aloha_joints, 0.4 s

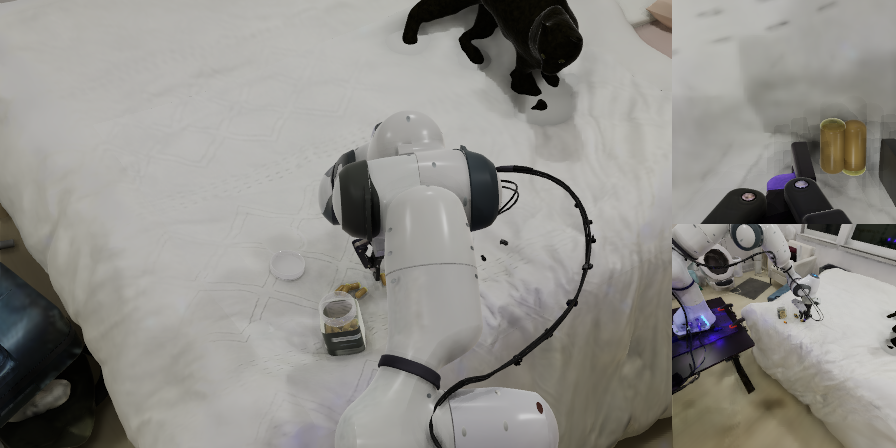R joints -20 58 -3 -86 4 143 -18, 642 -261 26, 0 0 -100, 14 99 0, 37. Camera -607 420 1454, 67 -31 -68, -42 -91 0
[-0.346, 1.008, -0.053, -1.499, 0.073, 2.494, -0.306, 0.42]

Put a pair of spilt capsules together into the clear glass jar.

[-0.346, 1.001, -0.052, -1.516, 0.074, 2.504, -0.306, 0.42]
